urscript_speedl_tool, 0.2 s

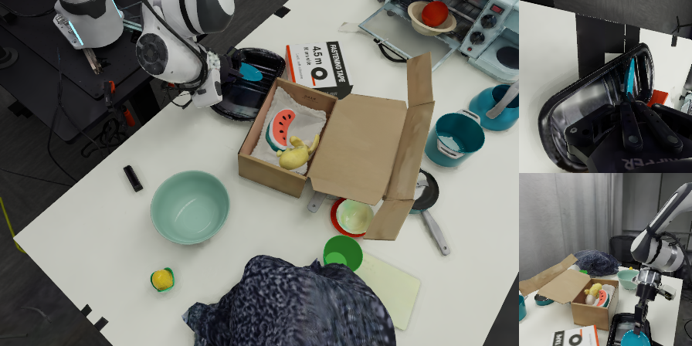R -58 731 656, 39 75 53, 48 -66 58, 4. Camera 790, 0 89 45, 100 0 0

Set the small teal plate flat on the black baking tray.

speedl(in_tool([-0.001, -0.019, 0.028, -0.03, 0.00, 0.01]), a=5)
rq_move(254)
